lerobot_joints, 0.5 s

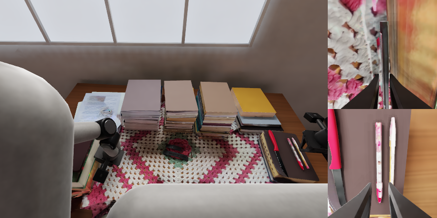R joints -24 84 -42 -93 86 45 4, 378 -481 123, 17 -2 -98, -12 -99 0, 22. L joints -39 48 -73 -86 -84 -44 -61, 382 313 14, 5 49 -87, 14 86 50, 14. Torso joints 720. Base. Camera 61 61 672, 69 0 -72, 0 -100 0
{"right_j1.pos": -23.9, "right_j2.pos": 84.2, "right_j3.pos": -41.9, "right_j4.pos": -93.5, "right_j5.pos": 86.1, "right_j6.pos": 45.1, "right_j7.pos": 3.6, "right_grip.pos": 24, "left_j1.pos": -38.9, "left_j2.pos": 48.2, "left_j3.pos": -72.5, "left_j4.pos": -85.7, "left_j5.pos": -83.5, "left_j6.pos": -43.6, "left_j7.pos": -61.2, "left_grip.pos": 15, "t1.pos": 720.0, "forward.pos": 0.0, "left.pos": 0.0, "turn_left.pos": 0.0}

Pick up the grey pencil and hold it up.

{"right_j1.pos": -23.9, "right_j2.pos": 84.2, "right_j3.pos": -41.9, "right_j4.pos": -93.5, "right_j5.pos": 86.1, "right_j6.pos": 45.1, "right_j7.pos": 3.6, "right_grip.pos": 26, "left_j1.pos": -38.3, "left_j2.pos": 47.7, "left_j3.pos": -72.1, "left_j4.pos": -84.8, "left_j5.pos": -84.2, "left_j6.pos": -42.5, "left_j7.pos": -60.9, "left_grip.pos": 0, "t1.pos": 720.0, "forward.pos": 0.0, "left.pos": 0.0, "turn_left.pos": 0.0}
